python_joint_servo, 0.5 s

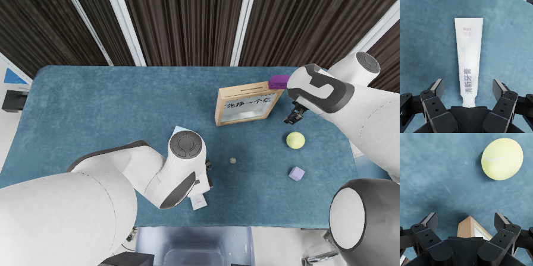R joints -5 31 -4 -106 21 139 47, 655 -319 104, 9 18 -98, -90 43 0, 85. L joints -23 6 -7 -150 2 157 79, 375 33 80, 0 0 -100, -42 91 0, 72. Camera 222 -7 835, 39 3 -92, 10 -99 1
right.servo_j([-0.088, 0.547, -0.072, -1.843, 0.359, 2.421, 0.818])
right.gripper.move(0.085)
left.servo_j([-0.398, 0.104, -0.121, -2.625, 0.028, 2.732, 1.377])
left.gripper.move(0.072)

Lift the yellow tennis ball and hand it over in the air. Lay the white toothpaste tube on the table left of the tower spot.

right.servo_j([-0.027, 0.440, -0.157, -2.015, 0.217, 2.456, 0.890])
left.servo_j([-0.398, 0.101, -0.121, -2.629, 0.028, 2.732, 1.376])
